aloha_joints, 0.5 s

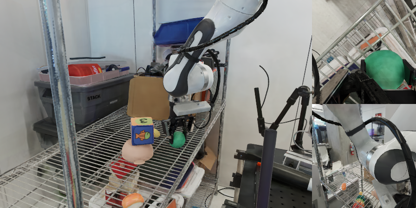R joints -9 48 -10 -103 15 149 12, 604 -206 26, 0 0 -100, 65 76 0, 57. Camera 305 617 469, 41 -85 -31, -90 -44 0
[-0.155, 0.836, -0.171, -1.793, 0.253, 2.608, 0.215, 0.64]

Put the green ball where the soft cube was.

[-0.072, 0.633, -0.224, -1.878, 0.209, 2.494, 0.264, 0.18]
